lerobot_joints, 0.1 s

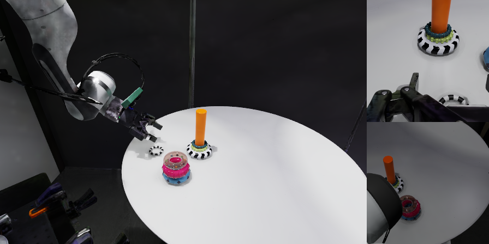R joints 20 27 2 -127 -90 124 -29, 579 52 81, 53 -67 -52, -79 -61 -1, 88. Camera 185 -493 500, 61 63 -48, 71 -70 -1
{"j1.pos": 20.2, "j2.pos": 27.4, "j3.pos": 1.9, "j4.pos": -126.6, "j5.pos": -89.9, "j6.pos": 124.2, "j7.pos": -28.5, "grip.pos": 100}

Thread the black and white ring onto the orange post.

{"j1.pos": 22.9, "j2.pos": 27.3, "j3.pos": 3.5, "j4.pos": -127.9, "j5.pos": -86.3, "j6.pos": 120.0, "j7.pos": -27.5, "grip.pos": 99}
